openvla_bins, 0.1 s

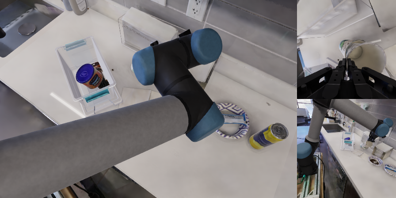R 20 -131 681, -37 -5 93, 48 84 24, 4. Camera 725, 0 -45 -89

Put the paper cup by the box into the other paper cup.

128 128 128 128 128 128 0
